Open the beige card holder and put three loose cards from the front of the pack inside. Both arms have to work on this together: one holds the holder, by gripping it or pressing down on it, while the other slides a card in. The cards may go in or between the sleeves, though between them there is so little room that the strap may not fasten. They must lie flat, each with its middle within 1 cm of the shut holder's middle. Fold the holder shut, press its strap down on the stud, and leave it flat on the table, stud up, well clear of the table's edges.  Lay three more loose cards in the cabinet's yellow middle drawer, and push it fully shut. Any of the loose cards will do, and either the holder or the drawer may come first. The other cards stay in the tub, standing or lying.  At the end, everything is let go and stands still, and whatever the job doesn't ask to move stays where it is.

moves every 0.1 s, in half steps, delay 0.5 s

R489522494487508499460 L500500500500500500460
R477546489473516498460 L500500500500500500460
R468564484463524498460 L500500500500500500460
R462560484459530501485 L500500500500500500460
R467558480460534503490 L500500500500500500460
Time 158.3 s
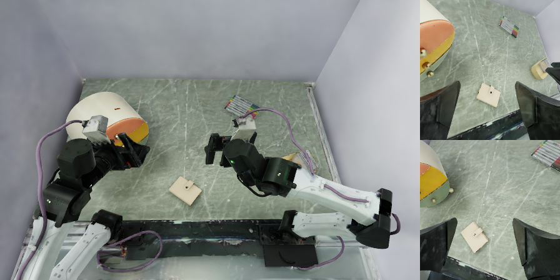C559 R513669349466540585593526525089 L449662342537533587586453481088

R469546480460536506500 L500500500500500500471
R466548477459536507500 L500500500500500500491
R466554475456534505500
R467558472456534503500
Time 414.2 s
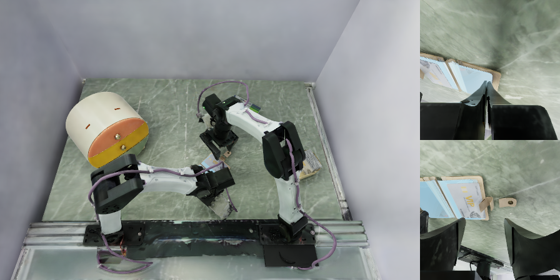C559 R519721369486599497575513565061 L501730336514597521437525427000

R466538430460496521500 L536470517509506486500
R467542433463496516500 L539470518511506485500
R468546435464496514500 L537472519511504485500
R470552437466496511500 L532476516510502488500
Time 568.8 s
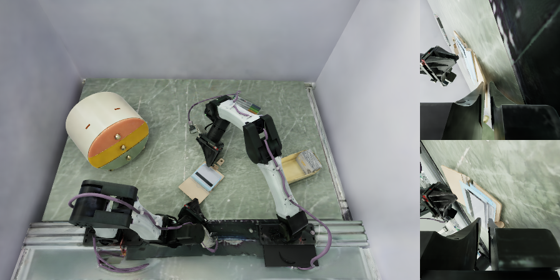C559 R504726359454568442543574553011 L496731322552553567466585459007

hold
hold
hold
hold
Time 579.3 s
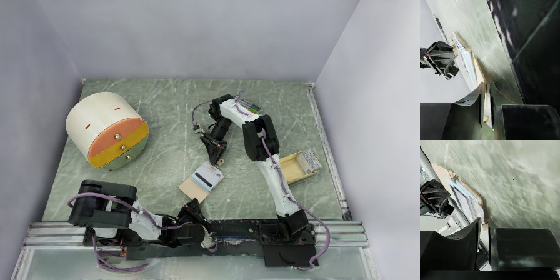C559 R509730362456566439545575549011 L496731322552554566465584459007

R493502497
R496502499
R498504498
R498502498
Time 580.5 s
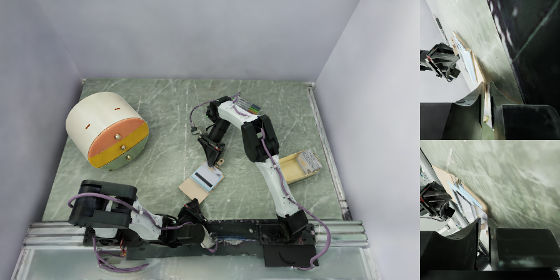C559 R506731360455566440544575550011 L496731322552554566465584459007

R497490497
R497488495
R494482493
R494478493
R496476491
R498476490
R497474488
R497472486
R495472485
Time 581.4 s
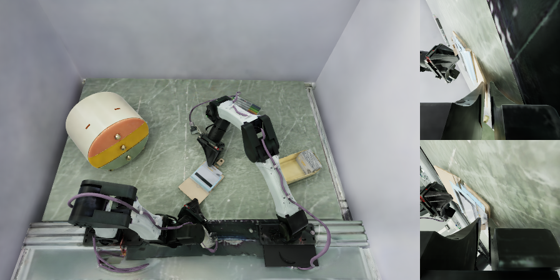C559 R506730360455567440544574550011 L496731322552554566465584459007

R494472483
R494474481
R492472481
R497478484
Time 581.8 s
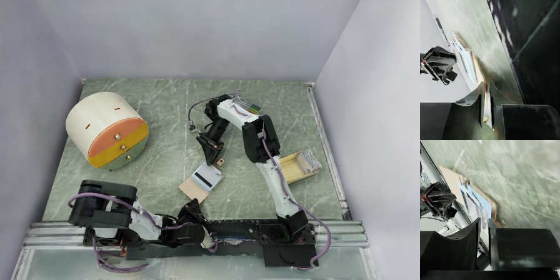C559 R505727360455567441543574552011 L496731322552554566465584459007

R499486488
R502492491495502497500
R504496491493502497500
R503496493
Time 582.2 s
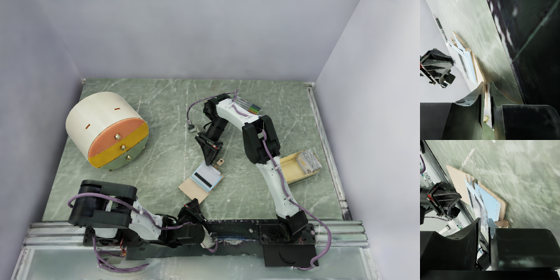C559 R503724358455567441543574552011 L496731322552554566465584459007

R503494493
R503496495
R501496496
hold
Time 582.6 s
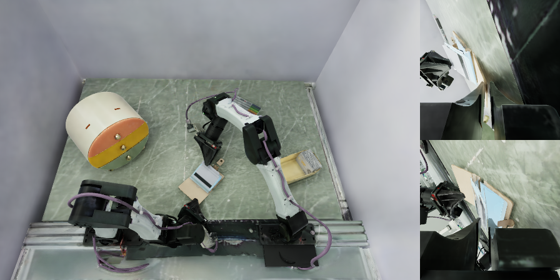C559 R503722357455567441543574551011 L496731322552554566465584459007

hold
hold
hold
hold
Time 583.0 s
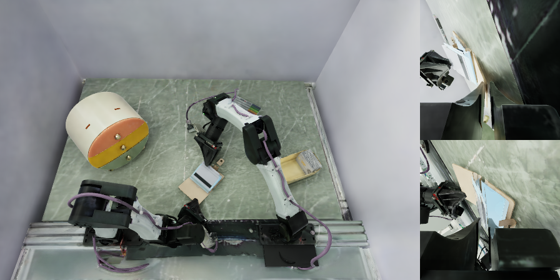C559 R503722357455567440544575550011 L496731322552554566465584459007

R500502502502500500495
R500502502502500500495
R500502502502500500495
hold
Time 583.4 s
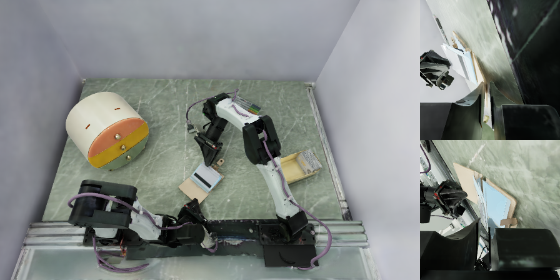C559 R503722356455566440544575549011 L496731322552554566465584459007

hold
hold
hold
hold
hold
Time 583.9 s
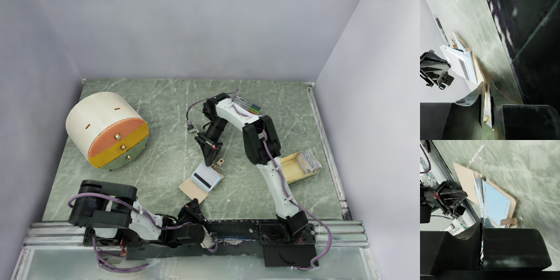C559 R503722356455566440545575549001 L496731322552554566465584459007

hold
hold
hold
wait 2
R502496502506500499500
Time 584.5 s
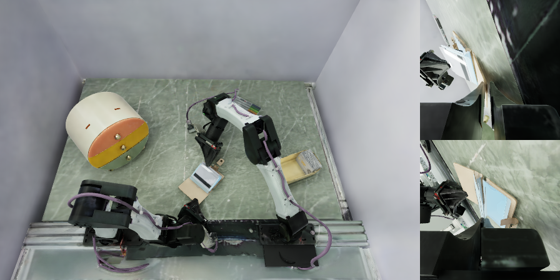C559 R503722356455566440545575549001 L496731322552554566465584459007

R505492503514498499500
R505488505519498494500
R504484507522498489500
R499486504525498484500
R500490498524500480500
R499496496524500477500
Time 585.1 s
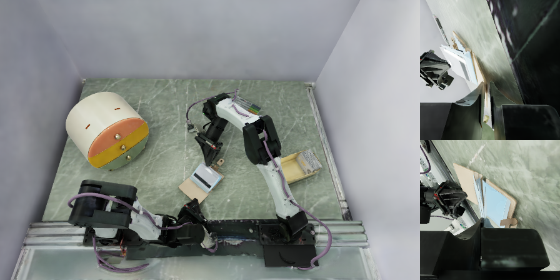C559 R503722356455567441545574550001 L496731322552554566465584459007

R498496498524500477500
R497500503526502476500
R498502500526502476500
R498502500526502476500
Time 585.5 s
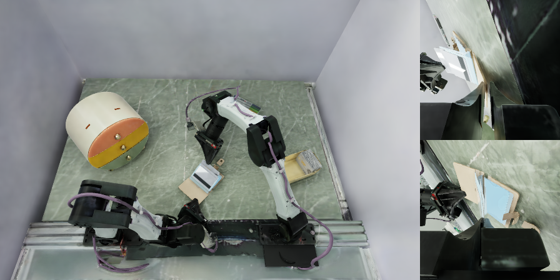C559 R503718357458574448547567558001 L496731322552554566465584459007

R496500501528502478500
R497500503528502478500
R497500503528504478500
R497498503528504478500
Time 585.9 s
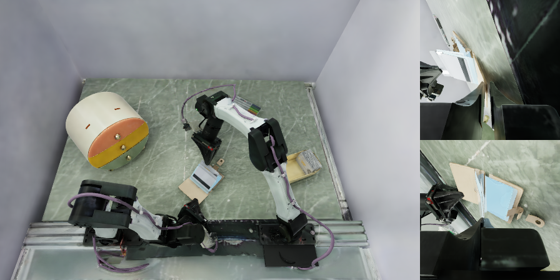C559 R502716355466583456552556565001 L496731322552554566465584459007

R497500503527504476500
R496500501529504475500
R494500501529502475500
R495498503530502477500
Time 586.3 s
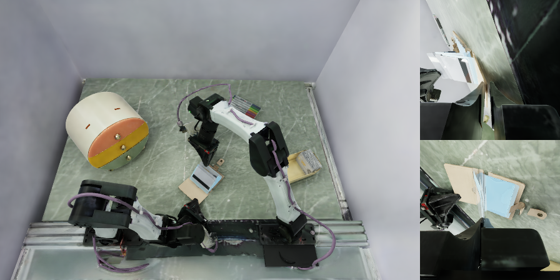C559 R501714353475591466556543571001 L496731322552554566465584459007

R495498503530504477500
R493496506530504479500
R491494506532504479500
R491492506532504479500
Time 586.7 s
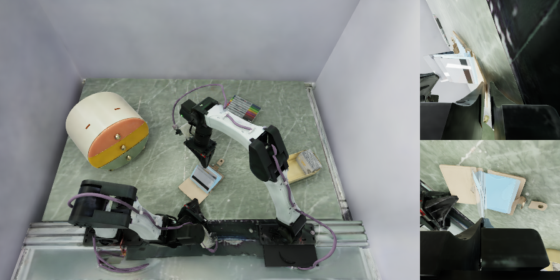C559 R500713351485596476560528575001 L496731322552554566465584459007

R490490508535504480500
R488488509535504480500
R486488511535504480500
R486488509535504480500
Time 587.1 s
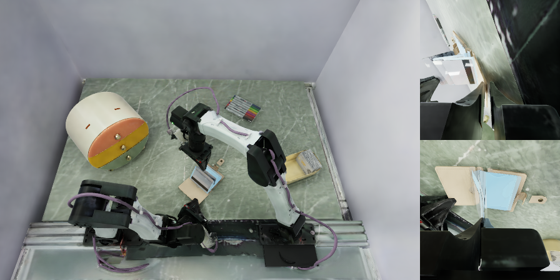C559 R499713348495599487561514578001 L496731322552554566465584459007

R487494507534504478500
R491500504531506475500
R491506504531506473500
R491514504531506473500
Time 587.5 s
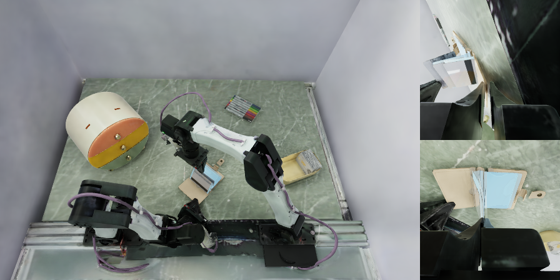C559 R497713346504600499561499579001 L496731322552554566465584459007

R492520502531504471500
R497520507525504474500
R496516509522504479500
R498516511519504482500
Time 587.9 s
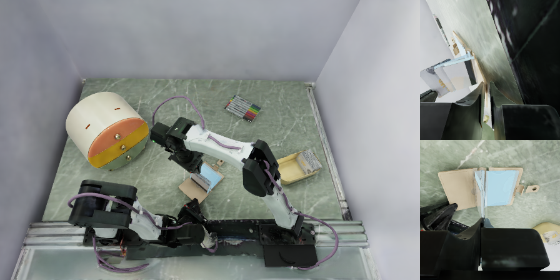C559 R494710344509599512560485578001 L496731322552554566465584459007

R496516509519504482500
R493518506519502482500
R491520504519502482500
R495518505517502484500
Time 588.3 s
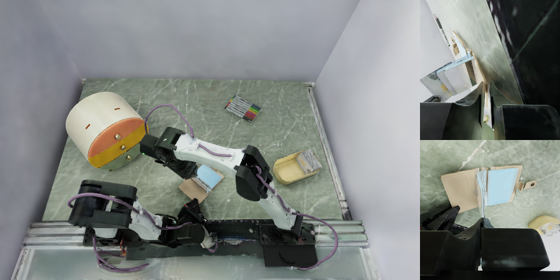C559 R492710341518596522559472576001 L496731322552554566465584459007

R499516513514502487500
R503514516512502489500
R502512518510502490500
R502514518510500490500
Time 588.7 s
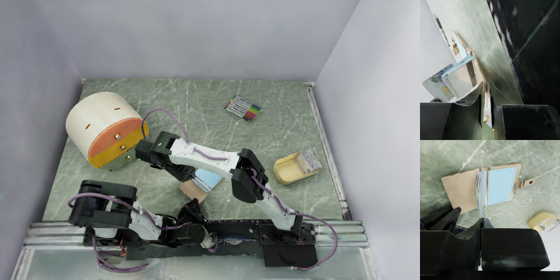C559 R490711340521594527558466574001 L496731322552554566465584459007

R502514518508500490500
R503514516508500490500
R502510510505500493500
R501502506
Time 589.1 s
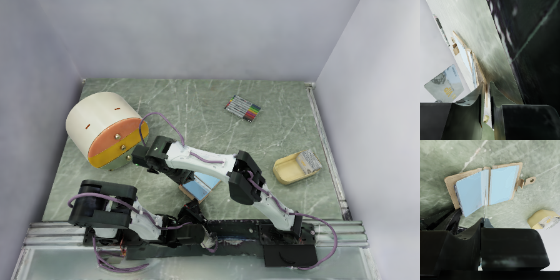C559 R490711338524593529558463572001 L496731322552554566465584459007

R500496502
R500496500
hold
hold
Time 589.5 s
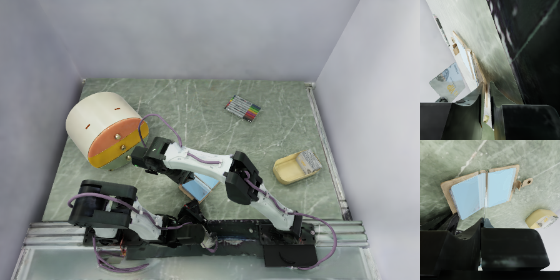C559 R490713340527591531557459571001 L496731322552554566465584459007

hold
R503504505
R508510510
R508510510
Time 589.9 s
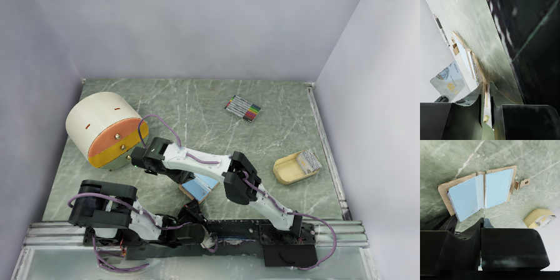C559 R490713341528590533556457571001 L496731322552554566465584459007

R511516512
R512512516
R512512520
R511508520
R509504521501500506500
R508500519501500506500
R508496517502500508500
R507492513502498508500
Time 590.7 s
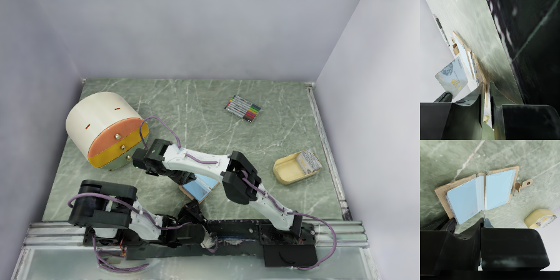C559 R492716341530590532556456571001 L496731322552554566465584459007

R504488511501498506500
R502484510502498508500
R500484508501498506500
R500484508501498506500
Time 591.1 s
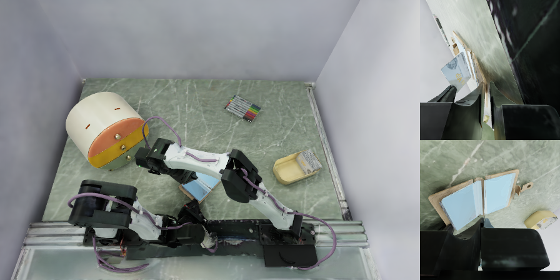C559 R493719343531590531556456570001 L496731322552554566465584459007

R502486508501498506500
R501490506
hold
R500504500
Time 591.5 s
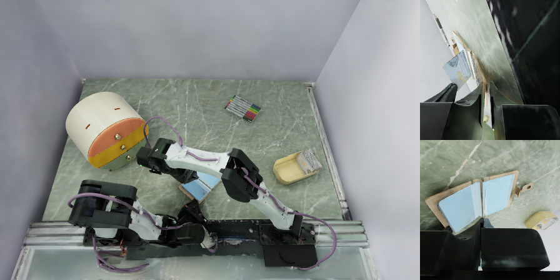C559 R493720343531590531556456570001 L496731322552554566465584459007

R502508498
R502508498
R502506498
R500504498
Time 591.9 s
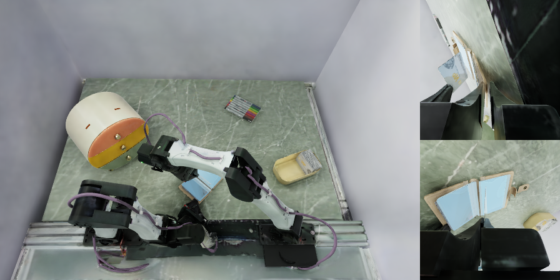C559 R493717345528591532557458570001 L496731322552554566465584459007

R500504498
hold
hold
hold
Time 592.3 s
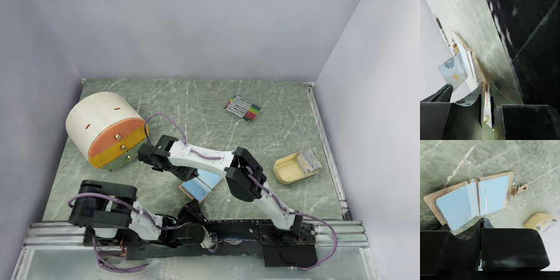C559 R493717345527591532557458570001 L496731322552554566465584459007

R497506497500502498500
R495508495500506498500
R495508495
R495508497
R495506497
R497506497
R497504497
R498504498
R498504498
R500504498
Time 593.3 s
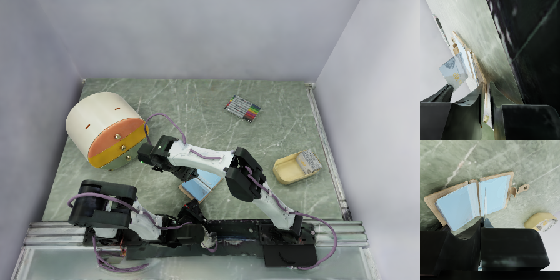C559 R493717345528591532558458570001 L496731322552554566465584459007

hold
hold
hold
hold
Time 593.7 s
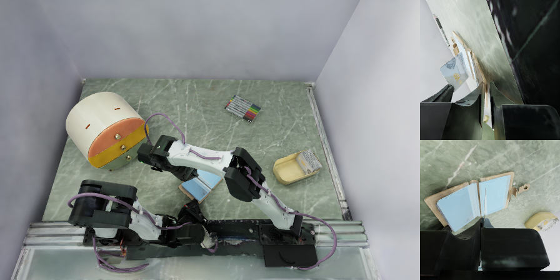C559 R493718345528590532558457569001 L496731322552554566465584459007

hold
R496500499
R493500497
R495500497
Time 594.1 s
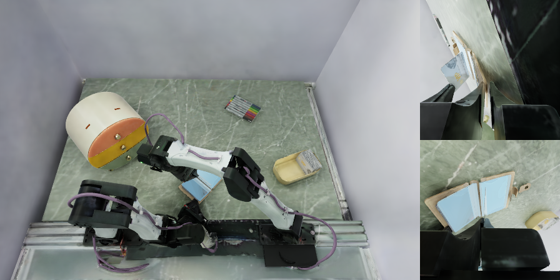C559 R493718345529590531559457569001 L496731322552554566465584459007

R497502497
R499504496
R499504496
R499504496
R499502496
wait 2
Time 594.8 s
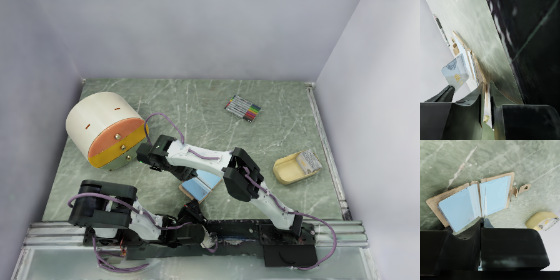C559 R493718345529590532559457568001 L496731322552554566465584459007

hold
hold
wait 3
R500502500
R502504500
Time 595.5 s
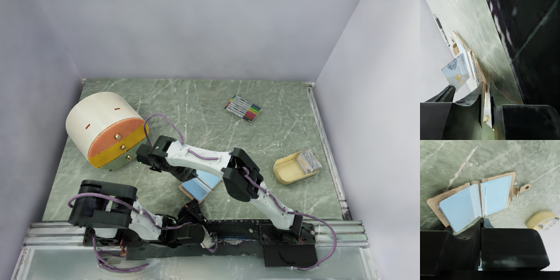C559 R493718344529590531559457569001 L496731322552554566465584459007

R502506500
R502508500
R502510500500500498500
R502512500
R502512500
R502510500
R502508500
R502508500
R502508500
R502508500
R502506500
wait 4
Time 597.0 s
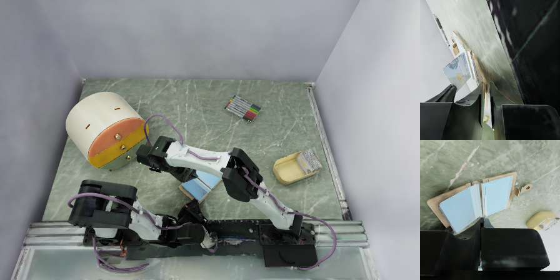C559 R493719344530590531558457569001 L496731322552554566465584459007

R501498504
R501500506
R504498507
R504498509
R506498511
R507498513
R506498511
R506496509
